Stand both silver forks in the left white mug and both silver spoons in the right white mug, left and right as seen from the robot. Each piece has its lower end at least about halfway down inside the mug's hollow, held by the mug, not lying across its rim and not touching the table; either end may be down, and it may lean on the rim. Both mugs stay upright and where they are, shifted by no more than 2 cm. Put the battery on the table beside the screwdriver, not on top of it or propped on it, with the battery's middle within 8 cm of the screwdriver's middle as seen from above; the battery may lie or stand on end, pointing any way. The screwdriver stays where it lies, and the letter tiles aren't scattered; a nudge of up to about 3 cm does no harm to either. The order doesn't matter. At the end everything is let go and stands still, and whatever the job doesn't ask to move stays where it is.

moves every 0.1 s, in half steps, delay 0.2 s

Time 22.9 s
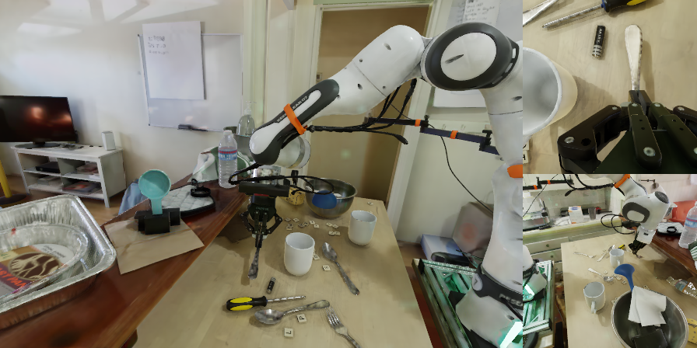C520 R502614407494593463401499513008e593487381

R545408473551484495492
R547408480551486497492
R547406482549486501492
R551406489549484503492
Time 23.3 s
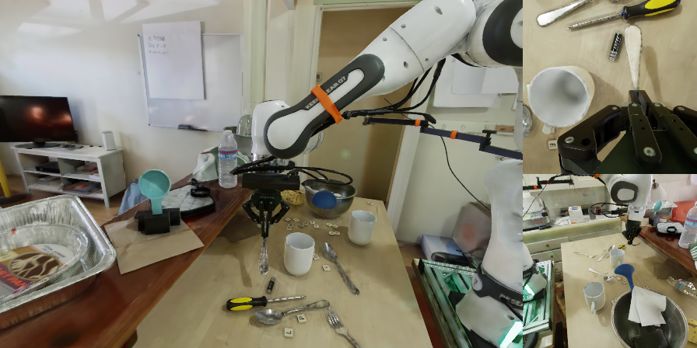C520 R507600401500599487400501501008e605478372

R553406496550484506492
R559410512550484508492
R564412522550484508492
R561428534545486508492
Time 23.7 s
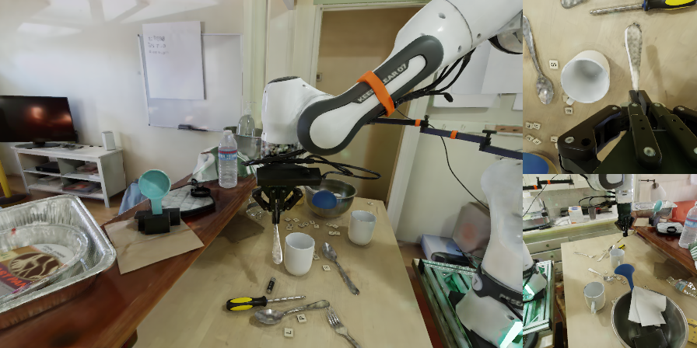C520 R514587398500599511400501491008e619472368

R555444540541488509492
R546456542535490508492
R528470533525494507492
R518478534521494508492
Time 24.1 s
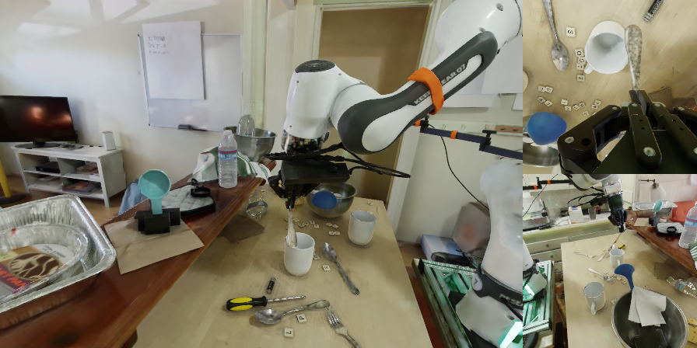C520 R523578402496595532402502483008e634469367

R509482534519496507492
R505486535519496507492
R502486532519496507492
R500486529516498509492
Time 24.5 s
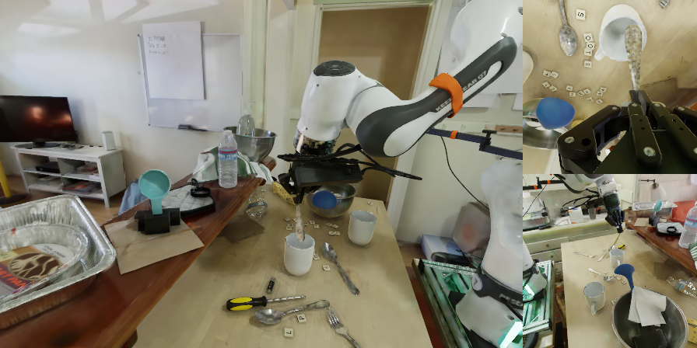C520 R527576406493592539402502479008e640468367

R499488527514498508492
R497490526514498508492
R495490526513500506492
R492488521511500505492
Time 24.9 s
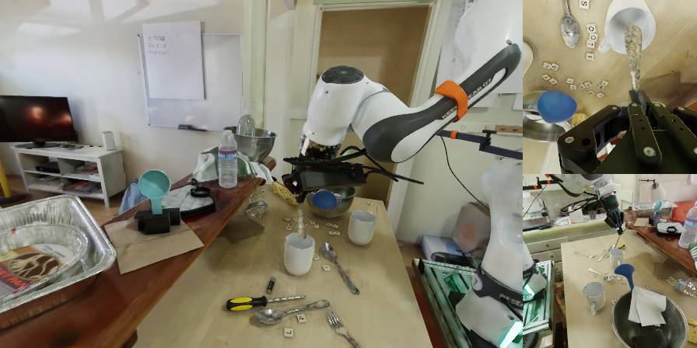C520 R529577409491590543403502477008e642468366

R489486516509500507492
R487484515509500507492
R488484513509502507492
R488482513509502505492
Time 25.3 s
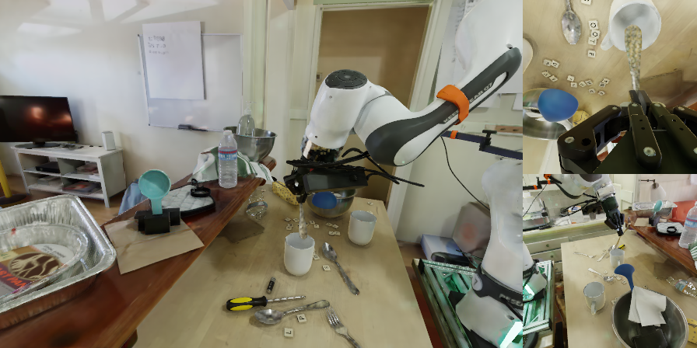C520 R530578410491589545403502476008e642468366

R486482513507502504492
R489484511505500504492
R489488509
R492492508
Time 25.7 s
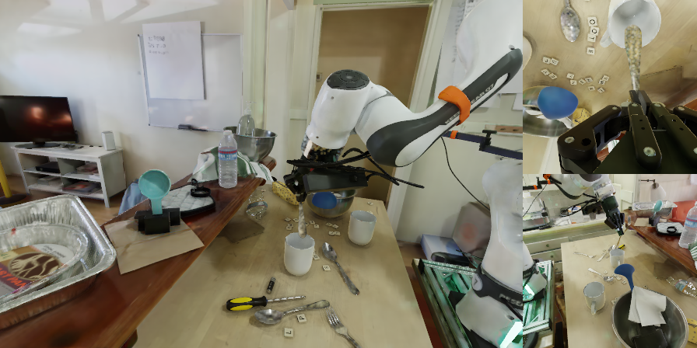C520 R530577411490588547403501476008e643468366

R493496504
R496500501
hold
R498504499
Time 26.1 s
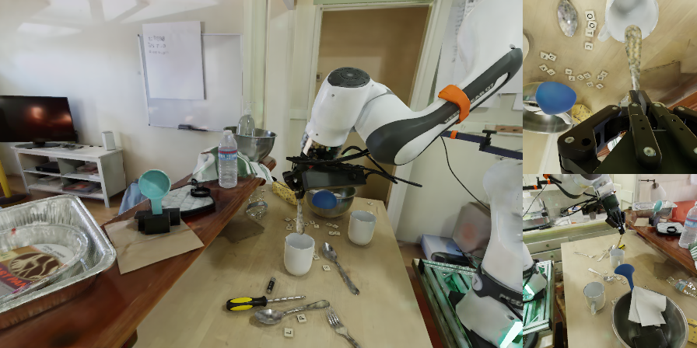C520 R529575412489587548403500476008e643468366

R498504499
R498504499
R498504499
hold
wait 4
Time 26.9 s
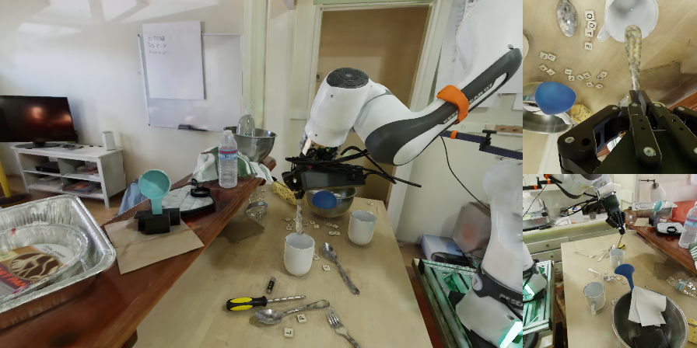C520 R528576412489587548403501476008e642468366

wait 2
R503514497
R503526497
R502554492
R503576490
R505590489
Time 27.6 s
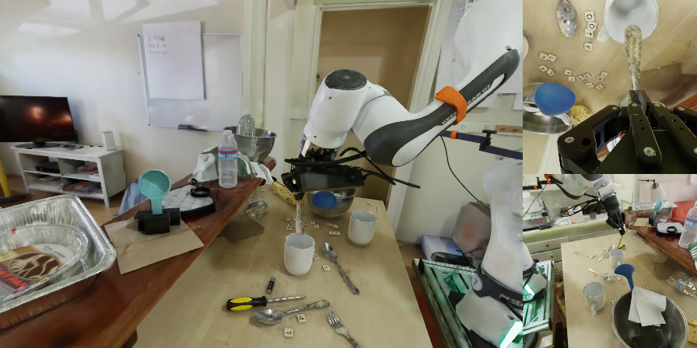C520 R528577412489587548403501476008e641468366

R507588490
R506572493
R505558495
R505546497
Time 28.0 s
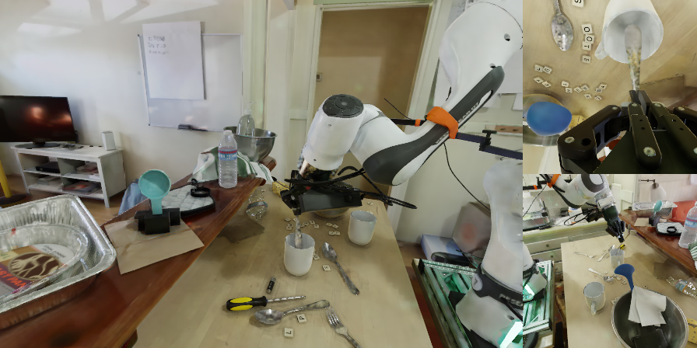C520 R528589410490587548403502476008e634469366

R505538497
R507532498
R507528498
R507522498
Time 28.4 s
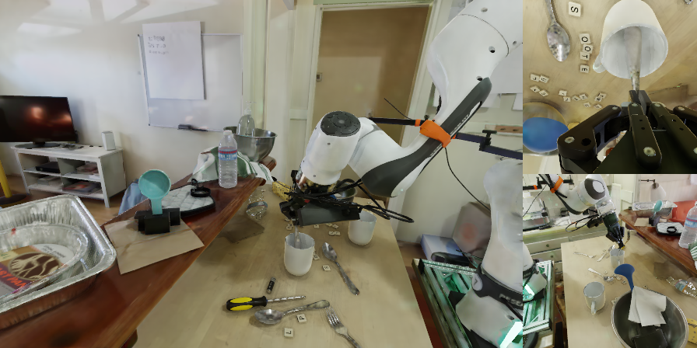C520 R528596409490587548403502476008e629469367

R507522498
R507522498
R509522498
R509518498
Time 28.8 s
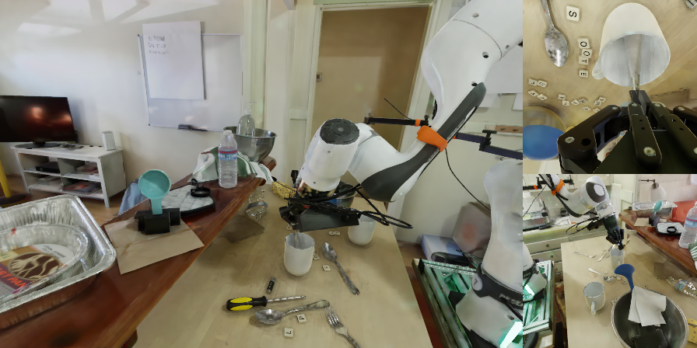C520 R528599409490587548403502476008e626470367

R509512498
R508506500
R506504500
R506502500
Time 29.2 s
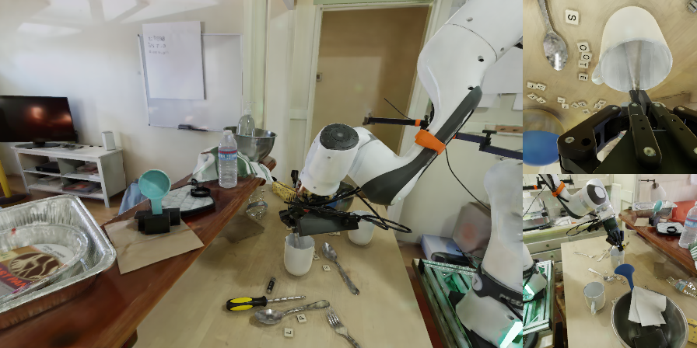C520 R528601409490587548403502476008e625470368

R508502500
R506500500
R504498499
R502496499
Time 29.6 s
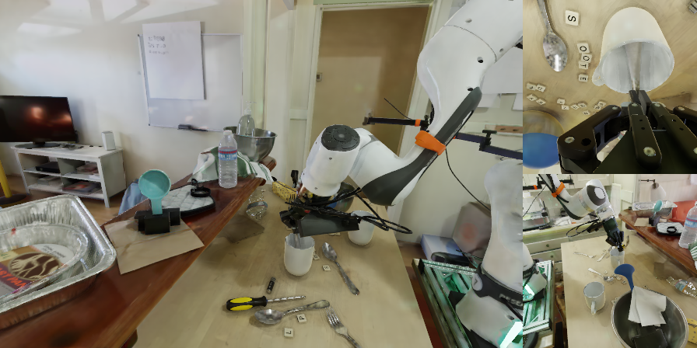C520 R529602409489587548403501476008e625470368

R502496499
R502494499
R502496501
R502496501
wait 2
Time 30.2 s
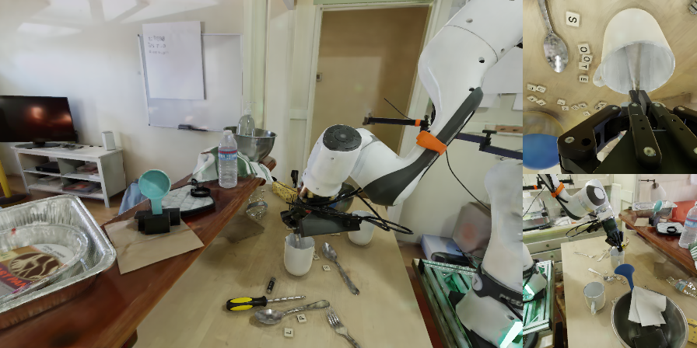C520 R529602409489587548403501476008e625470368

hold
hold
hold
R500500500500502500528
R500500500500502500528
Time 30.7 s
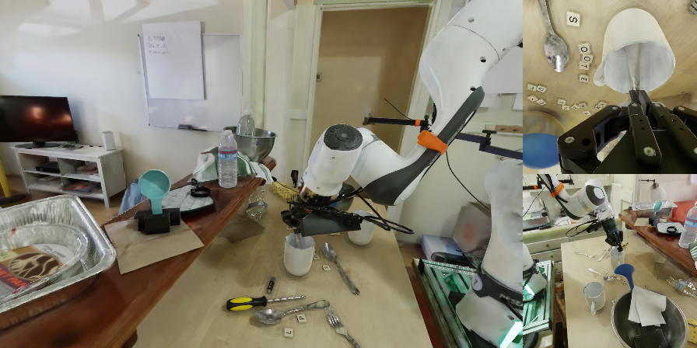C520 R529601409489587548403500476008e626470368

R501492496500500500527
R503486490498500499518
R507474475490498497509
R514466458481496495500
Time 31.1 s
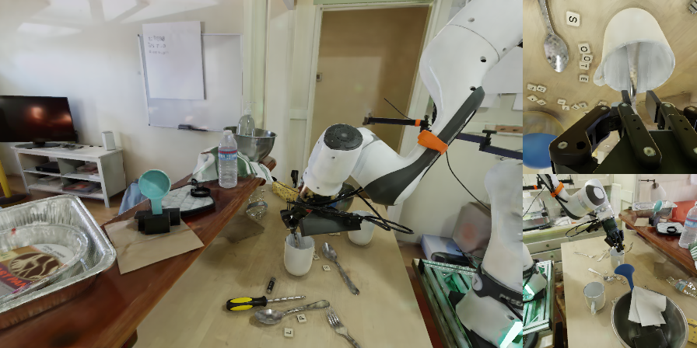C520 R529601409488587548403500476030e626470367

R524468434470492490500
R532472415463488485500
R541488404457486484500
R545500398453484483500
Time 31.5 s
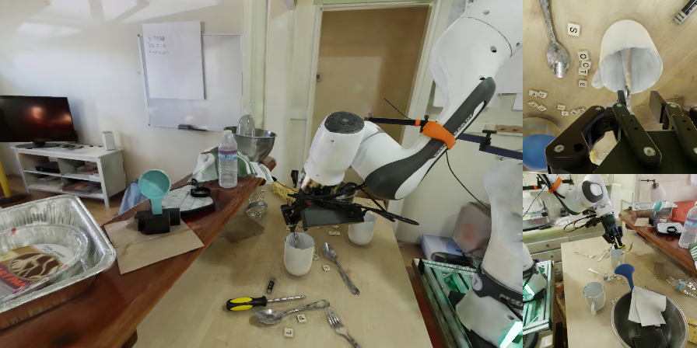C520 R529597403489591539403498476035e631469367

R535506427464486486500
R534516430464486486500
R535524425461486483500
R528520437468488487500
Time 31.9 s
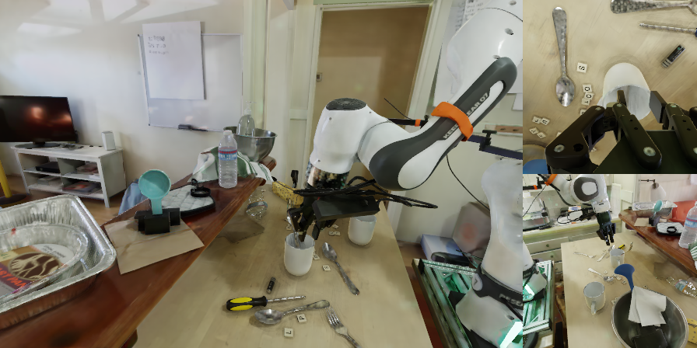C520 R534597390493598520404499471035e637468366

R527524433464488486500
R529528425461488483500
R523524438467490485500
R522530436465488484500
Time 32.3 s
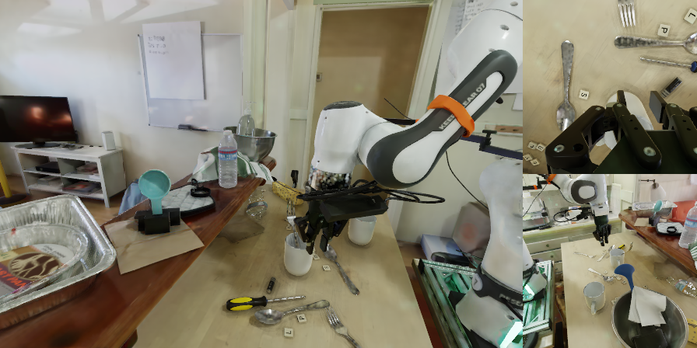C520 R538600381498600503406499467035e637468367

R524538428461486483500
R516534442467488485500
R515538438465488484500
R514542433462488481500
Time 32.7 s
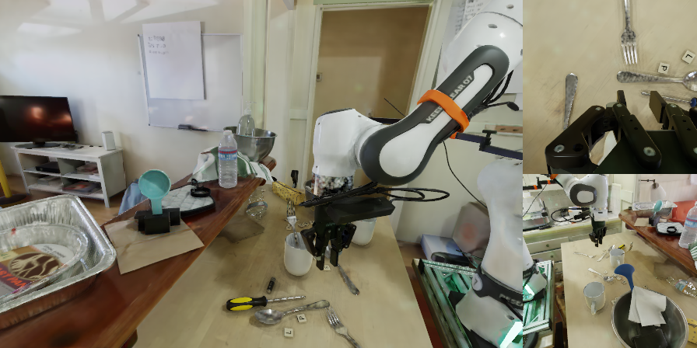C520 R543604372505599487407499462035e635469367

R507532446469490485500
R504534449469490485500
R503534451471490486500
R503532451471490486500
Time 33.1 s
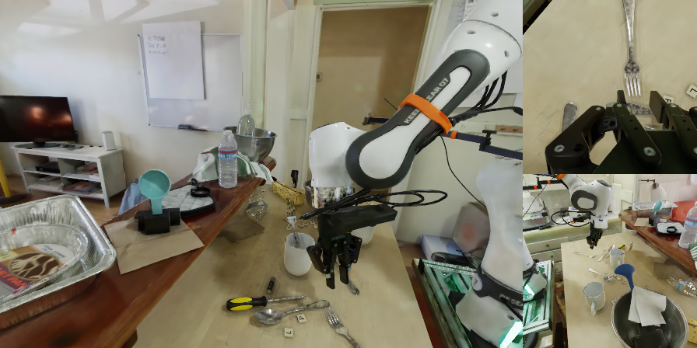C520 R547609363513595472409500459035e629469367

R496526462476492489500
R495524467480494490500
R493520471482494491500
R493518473482494491500
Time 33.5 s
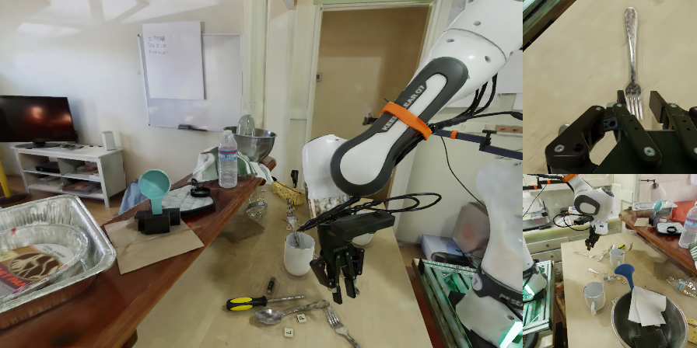C520 R550613357519591462411500455035e623471366

R490516475483496493500
R489516478485496494500
R491516481487496496500
R491516481487498496500
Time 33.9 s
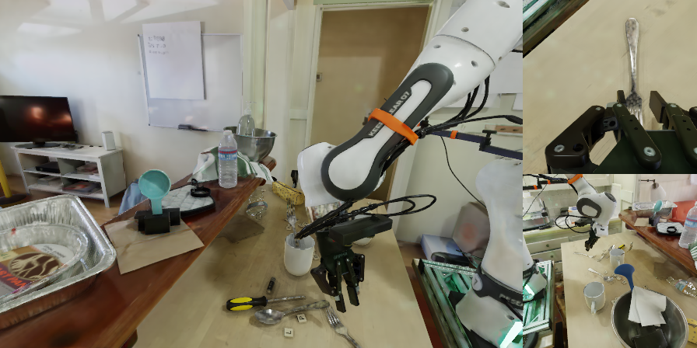C520 R551615354523587457411501454035e618472366

R491516479488498497500
R490512483490498497500
R487508486492498498500
R485506487492498498500
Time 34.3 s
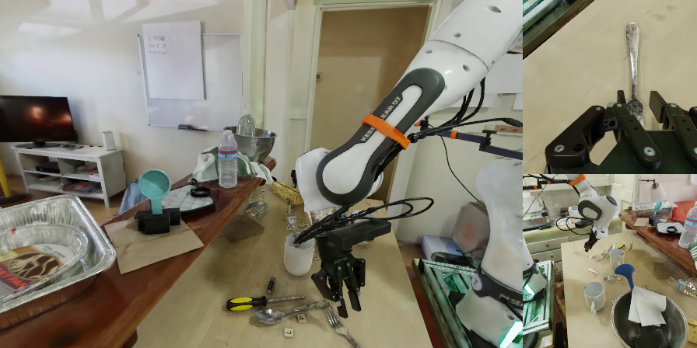C520 R552617353525586454412501453035e616473365

R485504487492498498500
R484504489494498498500
R486504490494500498500
R488504492
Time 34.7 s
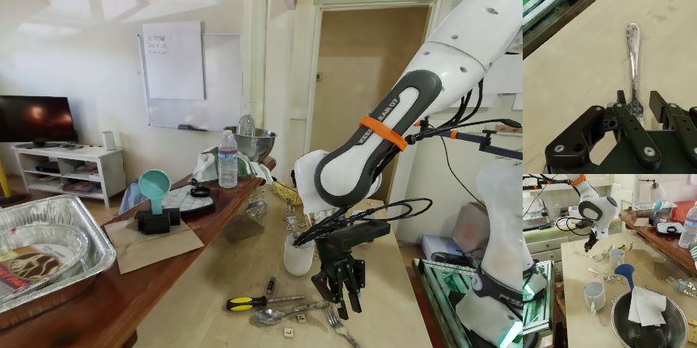C520 R552617352526585454412501452035e614473365

R492504498
R496502501
hold
hold
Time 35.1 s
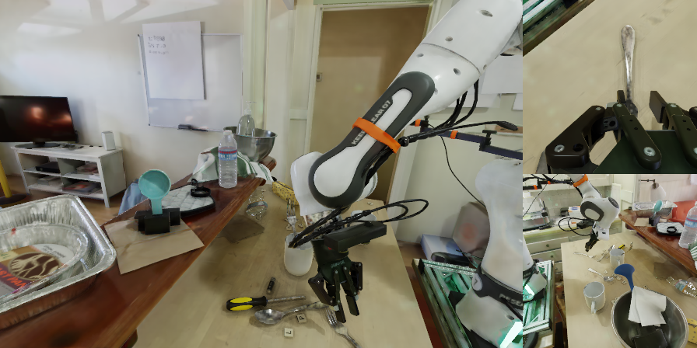C520 R550618351526584452412500452035e612474364

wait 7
R505504495
R509512490
R516526481
R519536478
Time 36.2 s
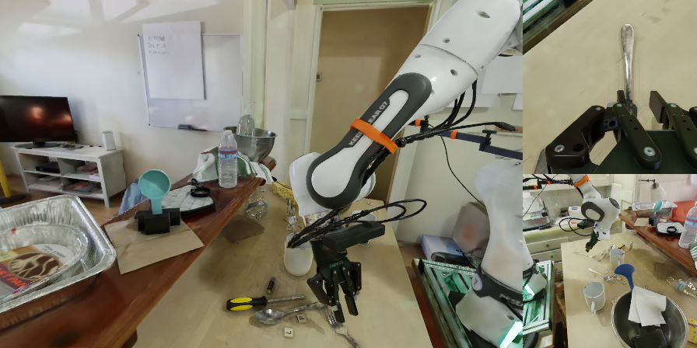C520 R550618351526584452412500452035e611474364

R517540482501502502500
R512542487
R509540490
R507536491
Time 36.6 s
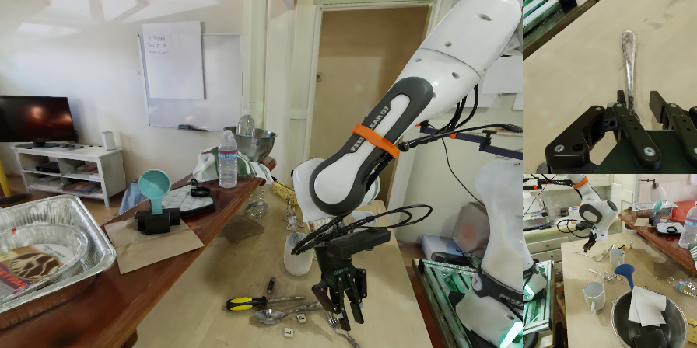C520 R552620347526582450412500453035e611474363

R506534493
R504534493
R504534493
R504534493
